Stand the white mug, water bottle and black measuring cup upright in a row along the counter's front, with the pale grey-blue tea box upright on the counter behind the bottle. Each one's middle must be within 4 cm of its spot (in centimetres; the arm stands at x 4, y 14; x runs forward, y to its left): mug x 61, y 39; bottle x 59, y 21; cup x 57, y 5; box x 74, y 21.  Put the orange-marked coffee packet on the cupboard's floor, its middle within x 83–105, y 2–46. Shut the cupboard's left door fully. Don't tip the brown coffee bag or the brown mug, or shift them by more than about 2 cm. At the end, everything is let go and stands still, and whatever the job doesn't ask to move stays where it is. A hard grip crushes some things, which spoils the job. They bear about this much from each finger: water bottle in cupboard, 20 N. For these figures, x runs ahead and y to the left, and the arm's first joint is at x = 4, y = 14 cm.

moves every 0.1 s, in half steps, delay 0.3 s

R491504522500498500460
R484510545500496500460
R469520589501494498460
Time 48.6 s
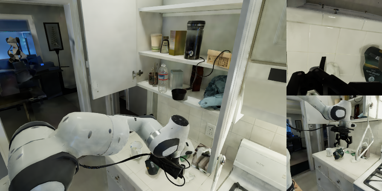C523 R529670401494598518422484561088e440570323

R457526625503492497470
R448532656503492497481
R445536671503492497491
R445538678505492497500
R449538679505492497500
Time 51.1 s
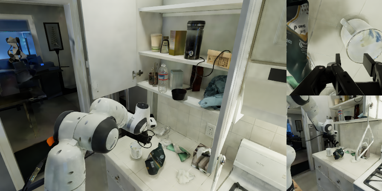C523 R497688479498596527411486543044e453579363

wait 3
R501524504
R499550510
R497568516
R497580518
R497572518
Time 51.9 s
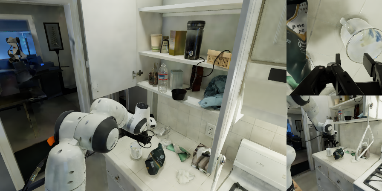C523 R497689480498596527411486543044e454580364

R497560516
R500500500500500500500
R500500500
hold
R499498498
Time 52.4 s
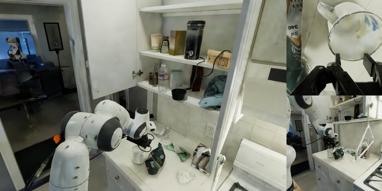C523 R497697482500596528411487543045e455583368

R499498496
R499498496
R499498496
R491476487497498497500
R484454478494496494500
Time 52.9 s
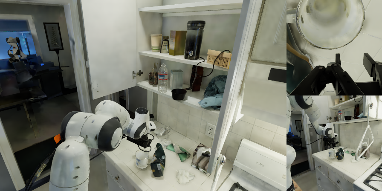C523 R498697483500596528411487543045e455583369

R464448453486492485500
R446446429480486477500
R435464413477484472500
R430484401477484472500
R445510412482488478500
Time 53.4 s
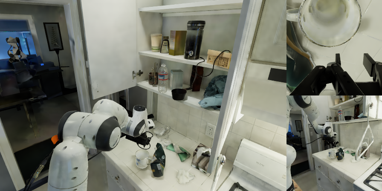C523 R495693481506597523409496540045e453581366

R465528429486492485500
R490548451492496491500
R505560470
R509560484
R507558496
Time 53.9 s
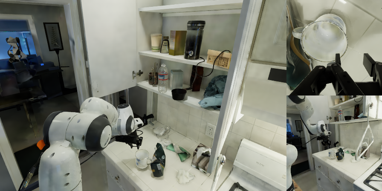C523 R486693471518598513406513533045e448577361

R504550501
R501542502
R502528501
R500516500
R500508500
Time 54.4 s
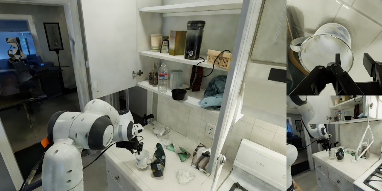C523 R488702469519598511407515533045e449579364

hold
hold
hold
R499504498
R497504495
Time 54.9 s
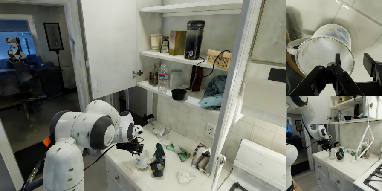C523 R488704469519598511407514532045e449580365

R497504495
R499502496
hold
hold
hold
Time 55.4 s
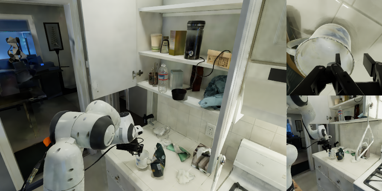C523 R488705469519597512406514532045e449580365

hold
R500496500500500500460
R499496502500500500460
R501482502500500500460
R501468502500500500469
R501452502500500500479
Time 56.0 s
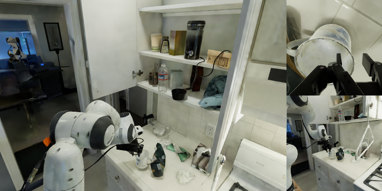C523 R488705469519597512406514532036e449579365

R500440500500500500490
R499450498498500501493
R497462497498500501493
R497474497498500501493
R494482498
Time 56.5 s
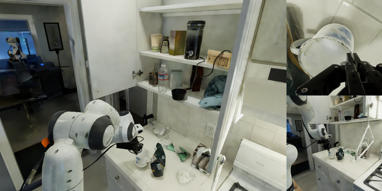C523 R488701469520597514407514533007e449579363

R494484498
R494484498
R496484499
R496486501
R497492503
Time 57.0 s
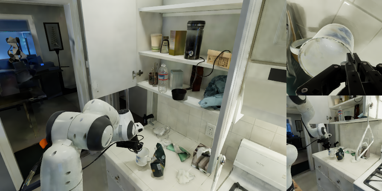C523 R489699469520597514407515533007e448578362

R497498503
hold
R499504502
R502504501
R502504501
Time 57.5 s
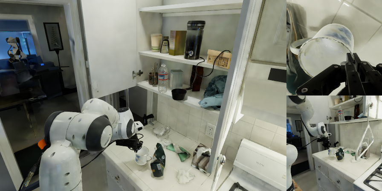C523 R488697469520597513407514533007e448577361

R502504501
R502504501
R502504501
R502504501
R502504501
R485504508500496500493
R468506515500492500493
R446506527500486500493
R431506535500482500493
R429508539500482500493
R436508537500484500493
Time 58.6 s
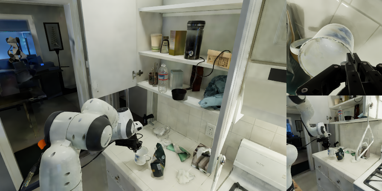C523 R486697469519597513406514531007e448577361

R452512533500488500493
R464516529500490500493
R476520524501492498493
R481522521501494498493
R486522519502494499493
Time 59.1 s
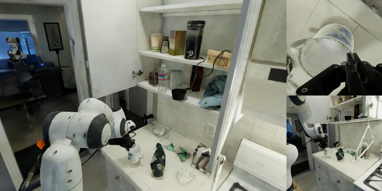C523 R473698474517598514403514521007e446578363

R490520520502496499493
R494518519505496497493
R497516518505496497493
R497514516505496497493
R498512514
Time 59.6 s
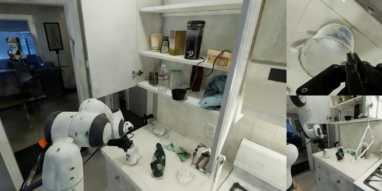C523 R470702475516598513403513518007e446579366

R498512512
R498512512
R498512512
R498512512
R499512510
R501512504
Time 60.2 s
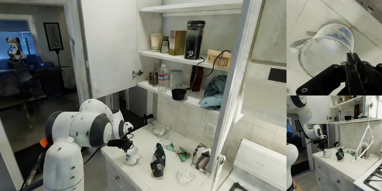C523 R470703476515598514402513518007e446580367

R501512502
R502510499
R502510499
R503510497
R503510497
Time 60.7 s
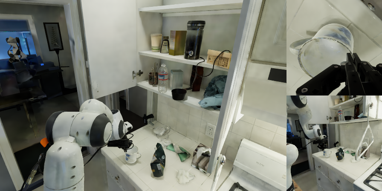C523 R469703478516597516402514516007e446580367

R503510497
R503510497
R503510497
R503510497
R503510497
R503510497498502499538
R503510497498502499538
R503508497498502499537
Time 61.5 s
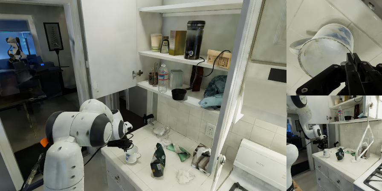C523 R469703478517597516402514516007e446580368

R502498501500502500526
R501484502502500501516
R499478504502500499507
R498480501
R497484495
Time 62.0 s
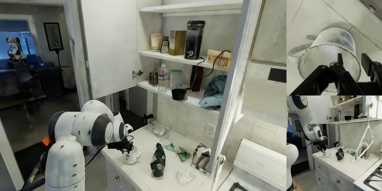C523 R470707477516598515402514517041e446581370

R497488491
R499492489
R500496487
R498500487
R498504487
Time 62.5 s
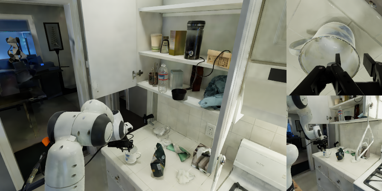C523 R470705479517597517402514517045e446581369

R498480485
R497454482501502498500
R513432472506502494500
R526422462512504489500
R551436449516504482540
